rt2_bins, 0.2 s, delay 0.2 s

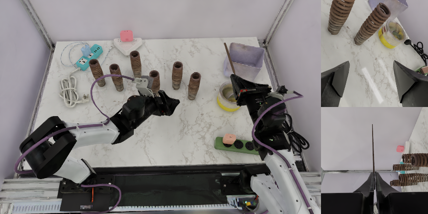R 299 -230 292, 99 13 0, 0 -1 -100, 3. L 291 -3 157, 76 -62 -18, -45 -71 55, 76. Camera -184 15 936, 49 1 -87, 2 -100 -1

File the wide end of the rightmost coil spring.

0 129 128 126 128 128 129 255 137 116 117 154 114 123 27
